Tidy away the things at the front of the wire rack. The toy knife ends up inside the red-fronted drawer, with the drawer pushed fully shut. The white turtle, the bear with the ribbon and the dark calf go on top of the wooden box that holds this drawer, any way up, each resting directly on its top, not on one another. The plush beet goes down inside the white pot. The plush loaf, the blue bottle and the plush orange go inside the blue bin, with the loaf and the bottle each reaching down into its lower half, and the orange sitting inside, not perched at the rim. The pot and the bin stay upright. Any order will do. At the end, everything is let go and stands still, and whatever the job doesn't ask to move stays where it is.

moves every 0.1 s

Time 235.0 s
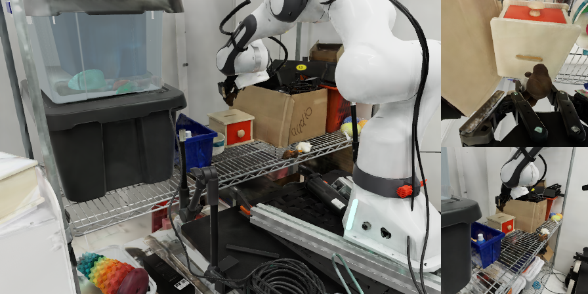C521 R504595630482585549417514445043e555501497

R490531533
R491530526
R492528521
R493525518
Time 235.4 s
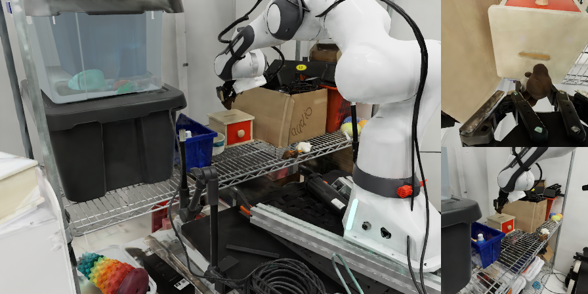C521 R503601636482585549417514445043e554511500

R494523515
R494521514
R495521512
R495521511
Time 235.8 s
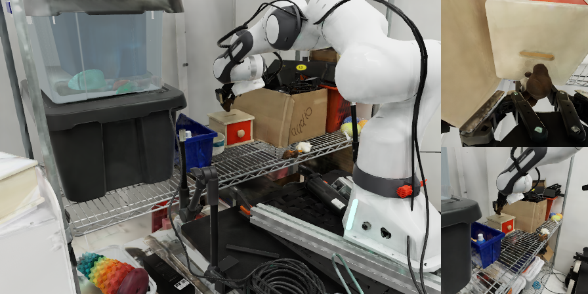C521 R502603638482585549417514445043e553517501

R496520510
R497517508
R497515506
R498514504
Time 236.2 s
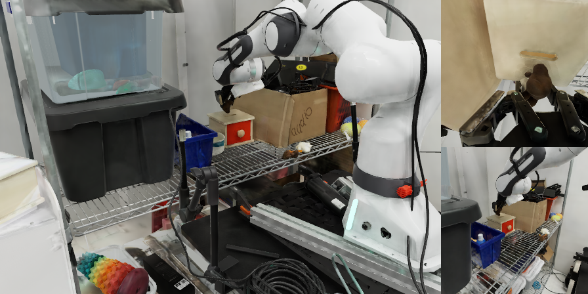C521 R501605640482585550417514445043e553521502

R498513503
R498513502
R498510503
R498504505
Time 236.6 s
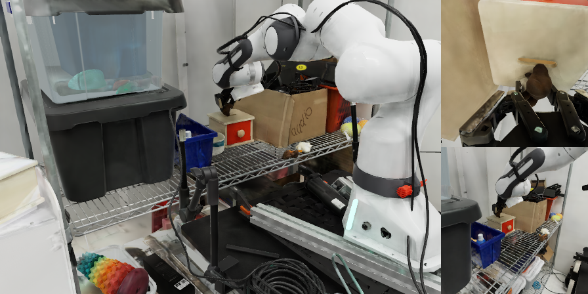C521 R501608639482586548418514445043e553524502

R499498505
R499495504
R500496502
R500498500
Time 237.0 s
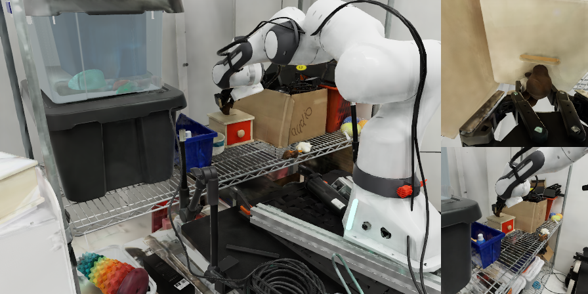C521 R501608641482585549418515445043e553526502

hold
hold
hold
hold
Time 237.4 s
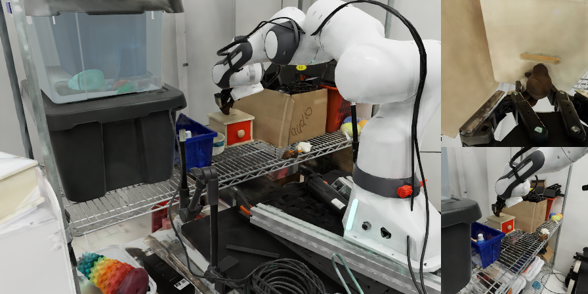C521 R501608641482585550418515445043e553526502

hold
hold
hold
hold
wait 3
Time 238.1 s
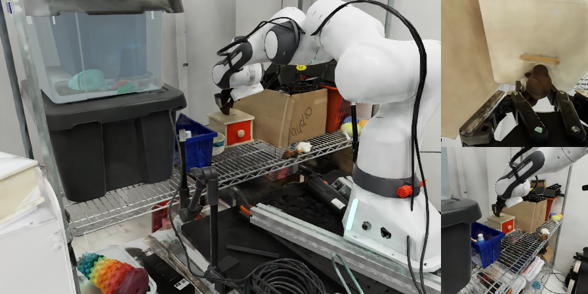C521 R501608641482585549418514445043e553526502

hold
hold
R499498500
R499498500
R499498499501500500530
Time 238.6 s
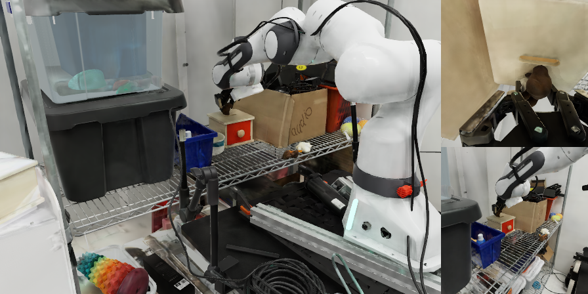C521 R501609641482585549418514445043e553526502

R500497499501500500530
R500497499501500500530
R500496499501500500523
R503485493499502500514
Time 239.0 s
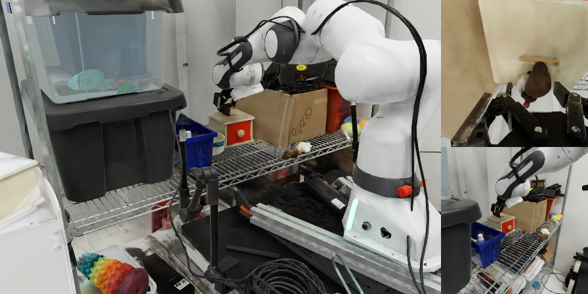C521 R501608640482585549418514445071e553524502

R506475486498503500505
R511465478494509500500
R516459471491513500500
R526467464489517499500
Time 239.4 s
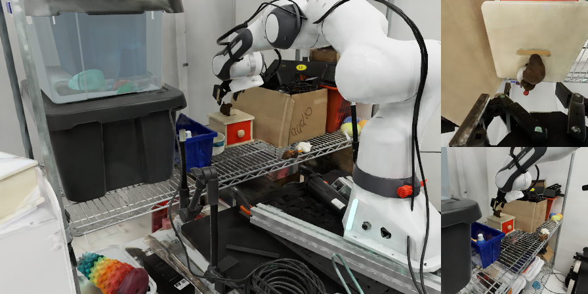C521 R502600637484587547413511452073e553514500

R535478457487519499500
R533489462489516499500
R536498460489516500500
R537504459490517501500
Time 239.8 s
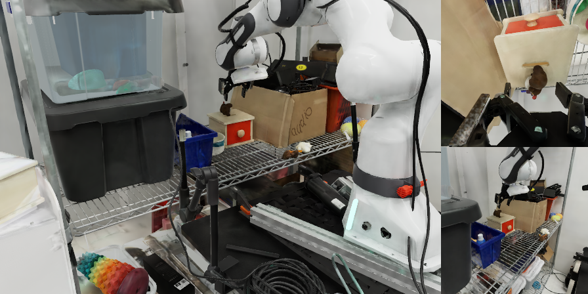C521 R511596628492591541406508466073e553501496

R531505464491515501500
R531506463492516501500
R531506462492517502500
R527505466493515502500
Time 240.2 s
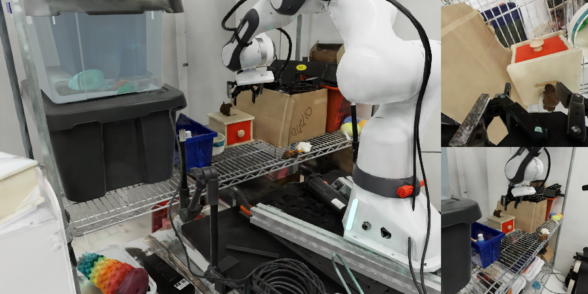C521 R520599619498594535402505480073e554493493

R528506466493516502500
R530507465493518502500
R526506469494516501500
R527508468494517501500
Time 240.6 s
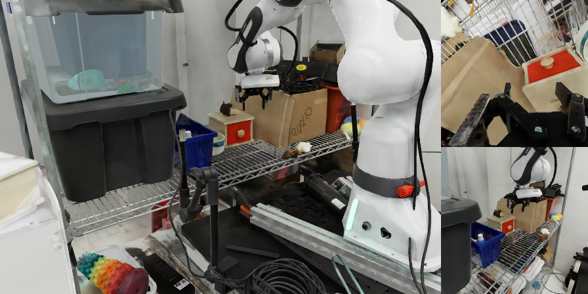C521 R529603611503596529400504496073e554488490

R528509467494518501500
R524507470495516501500
R525508469495517501500
R526509468496518501500
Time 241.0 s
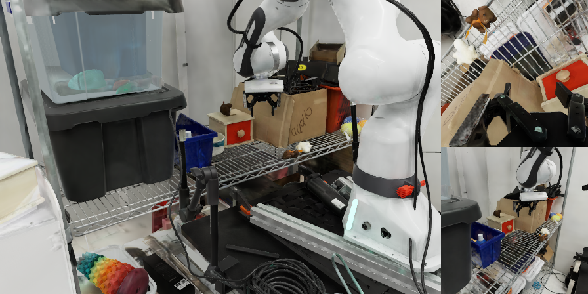C521 R537607603508597524401505512073e554485488

R523507472496516501500
R524509471497517501500
R525510471497518501500
R522508474498516501500
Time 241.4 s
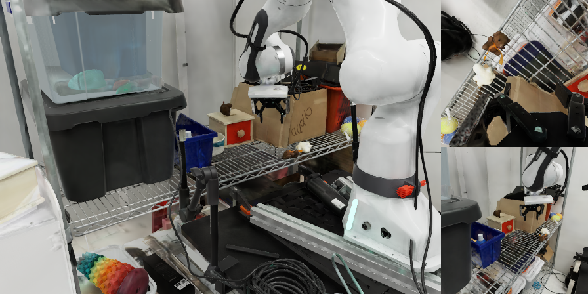C521 R546612594512598518404507528073e553483486

R523509474498517501500
R522508476499517501500
R520508478500516501500
R513504486500512501500
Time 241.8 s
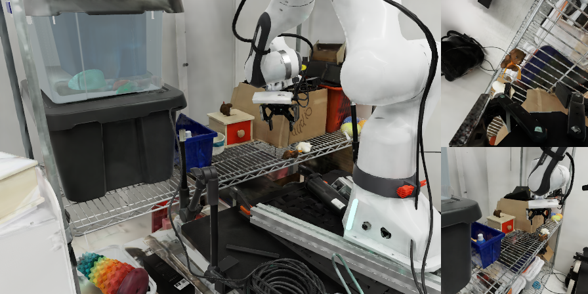C521 R554616586516598512410509542073e553482484

R509502490501510501500
R508501493502509501500
R507501494502508501500
R507501495502507501500
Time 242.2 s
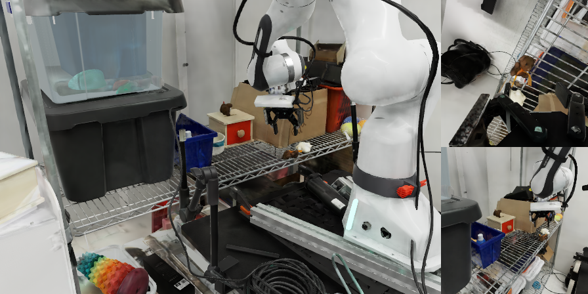C521 R557619582518598510414511550073e552481484

R505500497502506501500
R504499498502506501500
R503498499502506501500
R503498500502505501500
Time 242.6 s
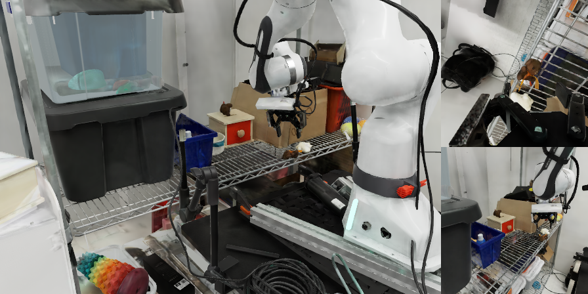C521 R560620579519598508417512554073e552481483

R503498500502505501500
R501497502502504501500
R500496504503503502500
R498496506503502502500
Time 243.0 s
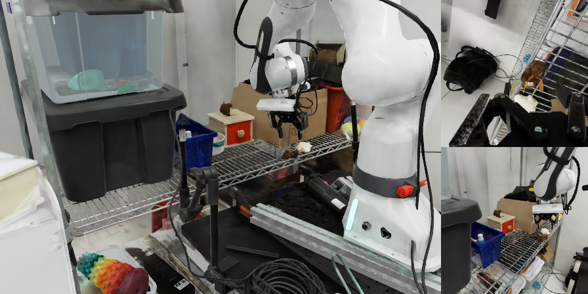C521 R561621578520598508418512556073e552481483

R497495507503501502500
R497495507503501502500
R497494507503501502500
R498495505
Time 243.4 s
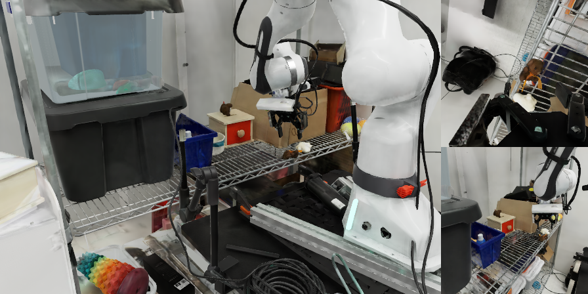C521 R560620579519598509419510558073e551481483

R499497503
R500498501
R500500500
hold
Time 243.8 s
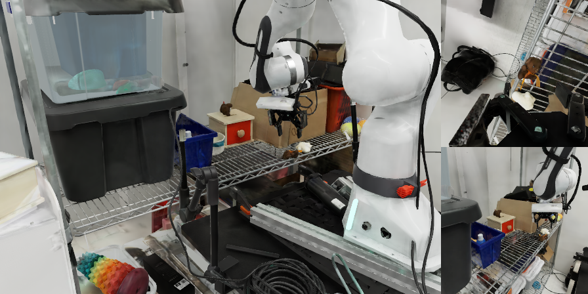C521 R560619579518598510419509558073e551481483

hold
hold
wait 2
R503515502
R505526503499499500500
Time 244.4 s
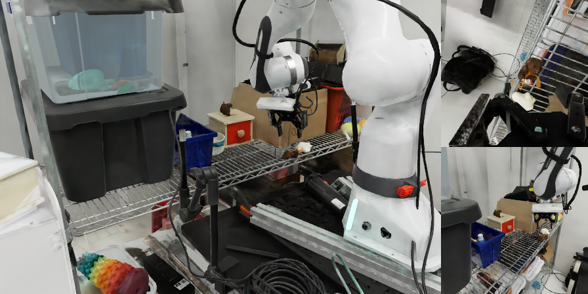C521 R560620579518598510419509557073e551481483

R505530504
R506535506
R505536509
R503533511
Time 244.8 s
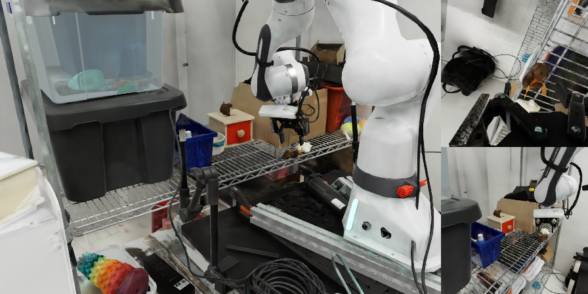C521 R562627578519598509418510557073e550485485

R502530513500499501500
R500523513
R499520513
R499519512
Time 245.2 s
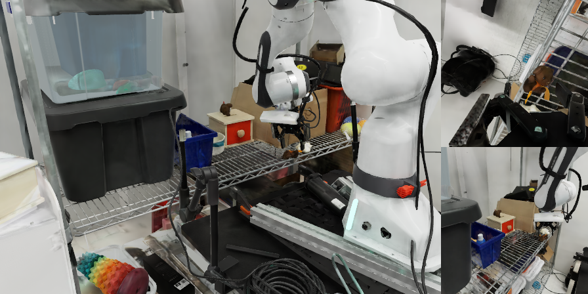C521 R563631578519598510418510556073e550488488

R499519512
R499519511
R499518511
R499517510
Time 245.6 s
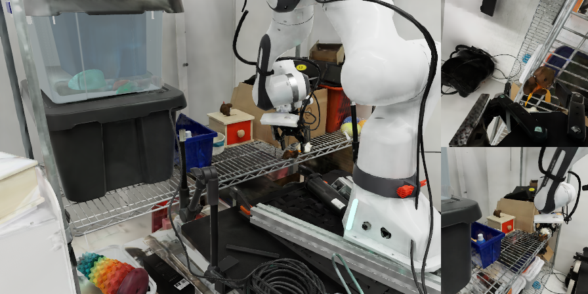C521 R564634579519598510418510556073e550489489

R499517510
R498516510
R498515510
R498513510
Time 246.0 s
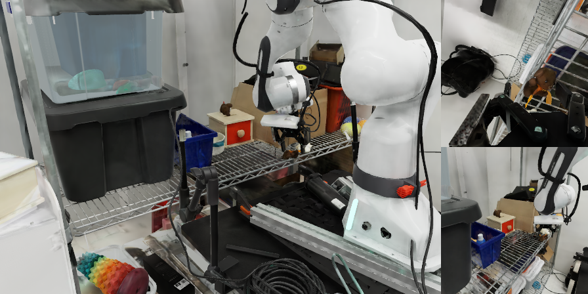C521 R564635579519598510418510556073e550491489

R498512510
R498511510
R498511509
R498510508
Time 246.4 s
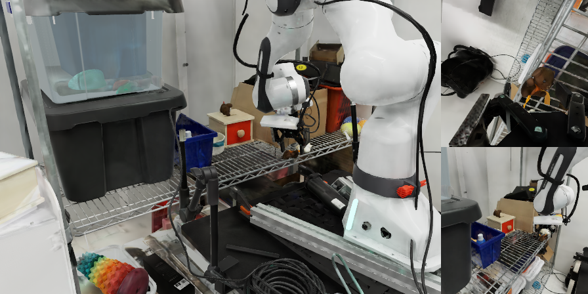C521 R564636580518598510418510556073e550492490

R499508505
R499504503
hold
hold
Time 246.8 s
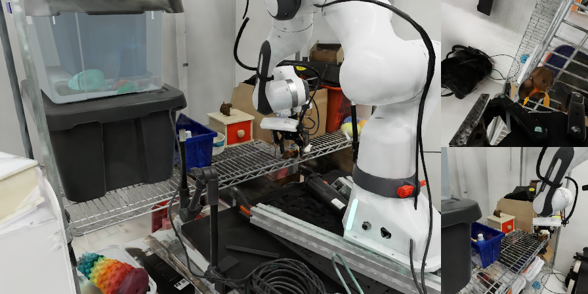C521 R563638582518598510418509556073e551494492

R499498499
R500498498
R500498497
R500498497
R500498497
R500498497
R500498497
R500498497
R500498497
R500498497
R501498497
R500498497
R501498497
R500498497
R500498498
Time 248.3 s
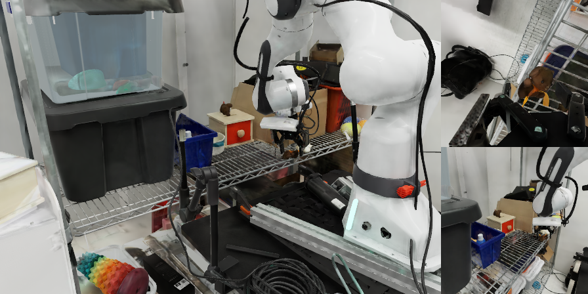C521 R563638582518598510418509556073e551494492

R500499498
hold
hold
R500500500500499499460
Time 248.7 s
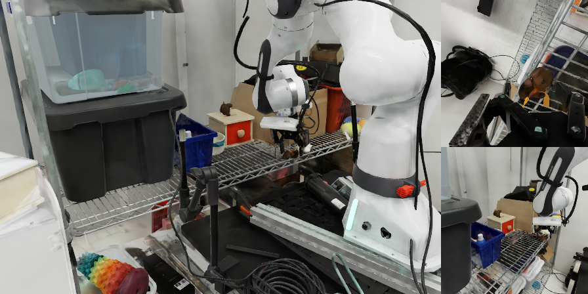C521 R563638581518598510418509556073e551493492

R500500501500499499460
R501500501500499499460
R502500501500500499460
R503499501500500499460
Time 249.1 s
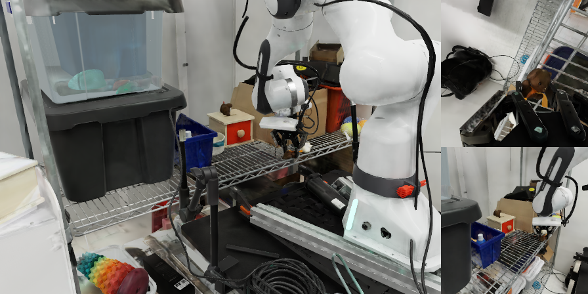C521 R563638581518598510418510556041e551493491

R502500501500500499460
R501500501500500500461
R500501501500500500465
R500501501500500500465
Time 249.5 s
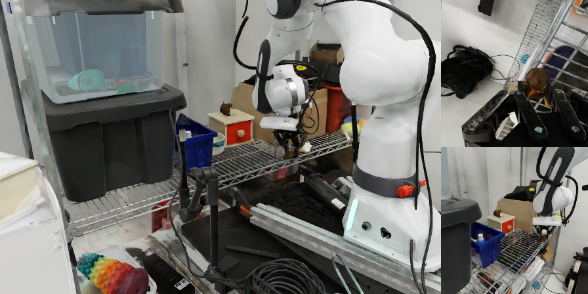C521 R563638581518598510418510556036e551493491

R500486500500498500465
R500472500
R492460502499493500490
R483453504499489501490
R468450509499484501490
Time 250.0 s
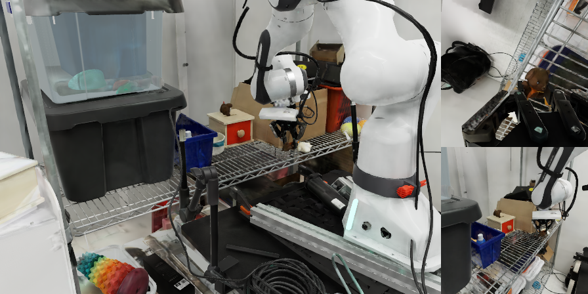C521 R560628583517598510414510550036e551488488

R458451514500480501490
R451455521501478502490
R447459529501477502490
R453467533501479502490
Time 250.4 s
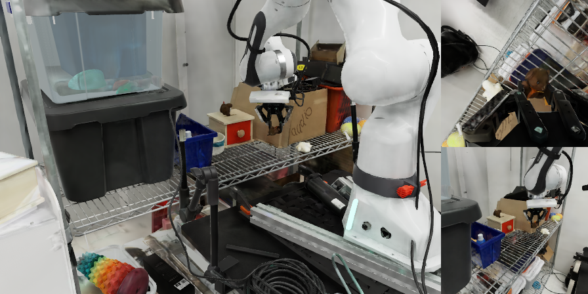C521 R546614588512598514405507531036e551482484

R460474536502482501490
R466479537502483501490
R470483540503484501490
R472487543503484501490
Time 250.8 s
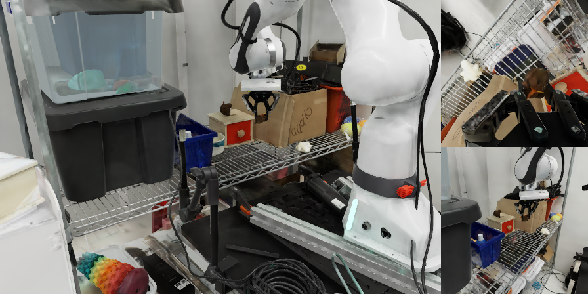C521 R534605596507598518401505515035e551483484

R473490547503485501490
R475494551503485501490
R476496554504484501490
R478498556504484502490
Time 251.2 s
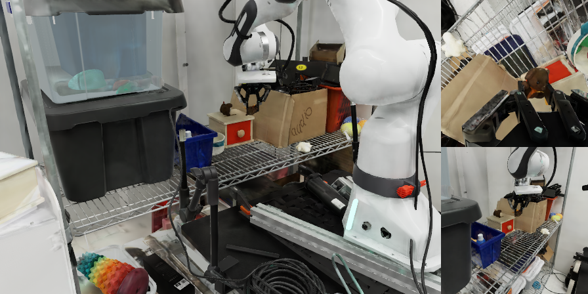C521 R526600606503598521400503499035e552487488

R481501559505485502490
R484503562505485502490
R487505559505487502490
R490512554505489502490
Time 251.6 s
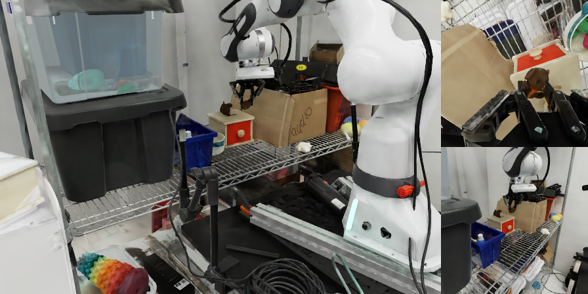C521 R521598619498597525401502485035e553496494

R494517548504491502490
R496517537503494501490
R498520529503496501490
R498520523502498501490
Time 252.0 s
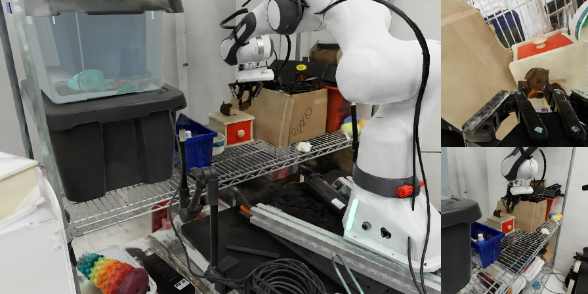C521 R520602626497596526402502478035e554506498

R498520519
R499518517
R500516516
R501515516
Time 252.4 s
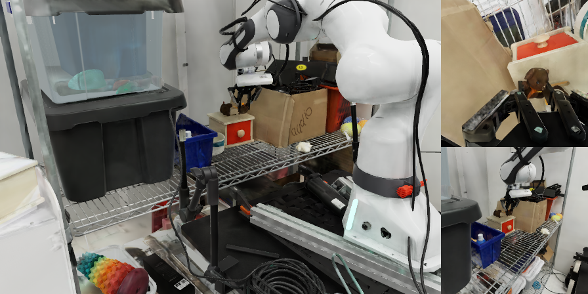C521 R519606628497596526403503478035e554511500

R502515515
R502515514
R502513513
R501510512
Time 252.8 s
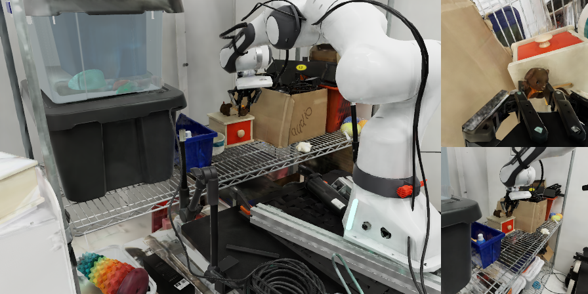C521 R519608629497596527403503478035e554514501

R501507511
R501505510
R502505510
R502505509
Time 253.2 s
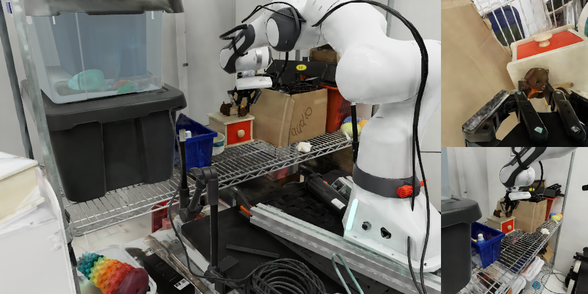C521 R519609630496596526403502478035e554516501

R503505509
R502502507
R500500505
R498498503
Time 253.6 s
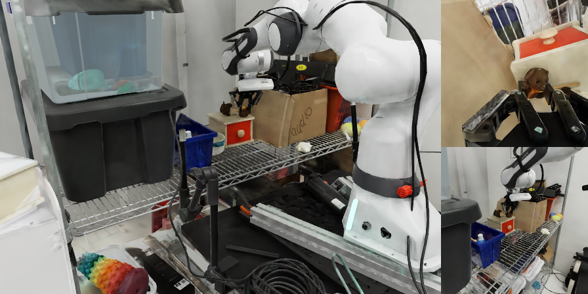C521 R520610632495596527402501478035e555519502

R498498501
R498498499
hold
R500500498
R500500498
R501500498
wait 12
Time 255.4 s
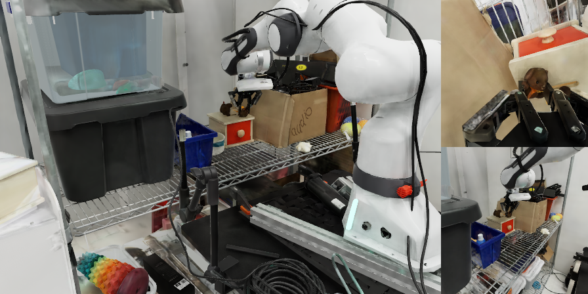C521 R519610632495596527403501478034e555519502

R501498499
R501498499500501500540
R500498500500501500540
R500498500501501500540
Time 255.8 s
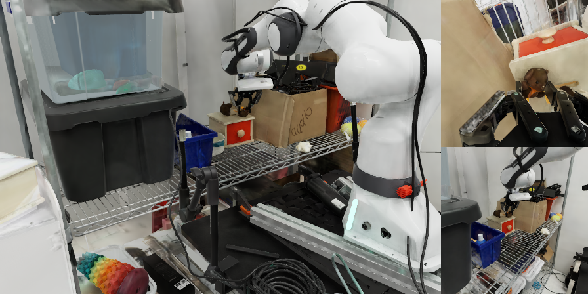C521 R520610632495596527402502478047e555518502

R500498500500500500534
R499486496498500500525
R500474493496500499516
R501458487494500499507
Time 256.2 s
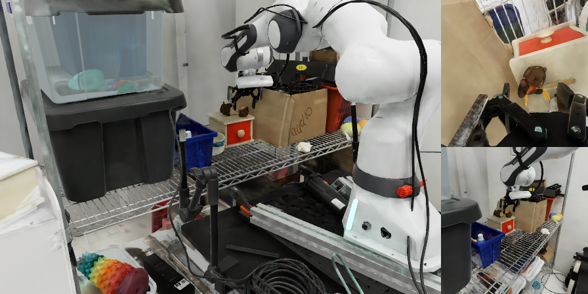C521 R520608631496596527402502478077e555517502

R501445483493500498500
R505435479493500498500
R508431476493500498500
R515431474494500499500
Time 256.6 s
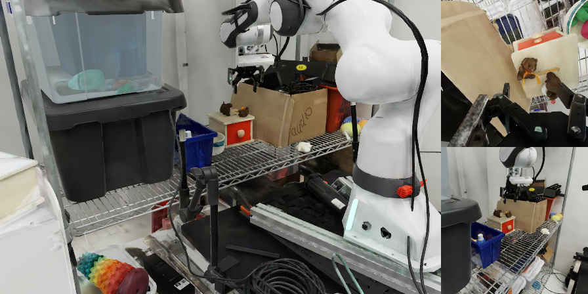C521 R521586626497598520402502479077e556505499

R520433474495500499500
R529438474495500499500
R536442474496499499500
R542457477496498500500
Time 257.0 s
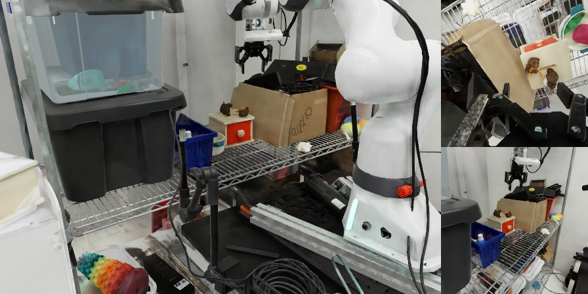C521 R529566621499599517402502481077e559491493

R545471480497497500500
R544482482497497500500
R543496484497497500500
R542505486498497500500
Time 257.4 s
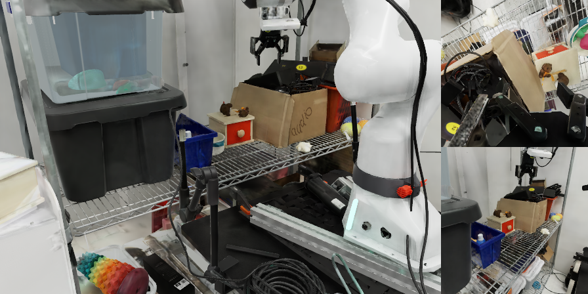C521 R544560616500599514402503482077e564481488

R541511488498496501500
R538519490499496501500
R535524493501496501500
R532528495502497502500
